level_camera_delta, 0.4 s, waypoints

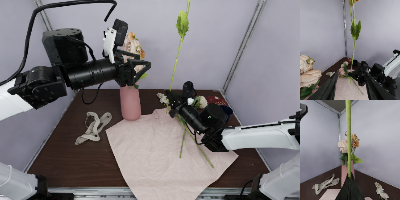R 77 343 455, -62 -32 71, 75 0 66, 1. L -24 177 384, 83 3 55, 55 0 -83, 58. Camera 667, 0 64 77, 100 -1 0

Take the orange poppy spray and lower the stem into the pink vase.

R500500500500500500499 L548493520503500503501
